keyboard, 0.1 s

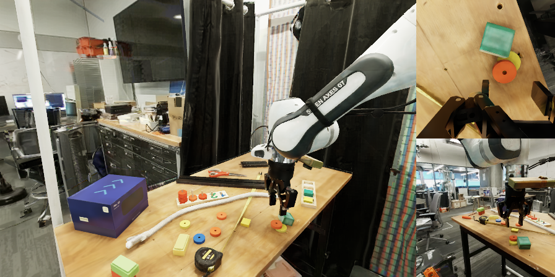R 211 392 585, 0 100 1, 26 1 -97, 51. Camera 470, -1 25 97, 100 3 0

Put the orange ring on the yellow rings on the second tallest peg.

> x1
